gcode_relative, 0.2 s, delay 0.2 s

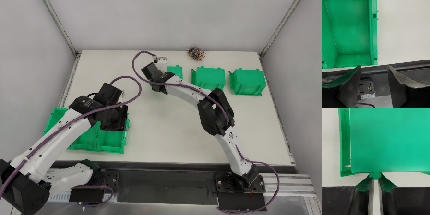R 466 38 57, 73 -3 -69, -1 -100 2, 9. L 187 200 140, 32 -13 -94, -7 -99 11, 46. Camera -115 16 851, 49 2 -87, 2 -100 -1

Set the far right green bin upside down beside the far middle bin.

T1 G91 G1 X-0.5 Y-0.5 Z-0.4 A-0.1 B0.1 C-0.1 S48.3
T2 G91 G1 X-0.6 Y1.0 Z-0.3 A0.2 B0.2 C0.2 S46.4
